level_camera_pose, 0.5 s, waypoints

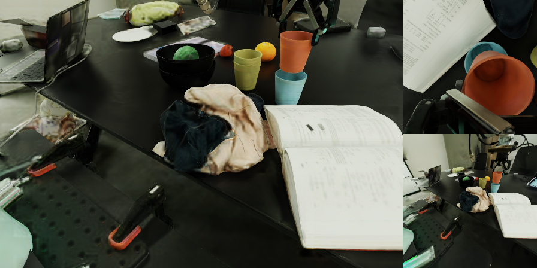R 220 208 654, 0 100 0, -71 0 71, 78. Camera 375, -1 59 81, 100 3 0
R555552414500600500429500571078

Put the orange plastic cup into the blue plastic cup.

R555565413500600500430500571037
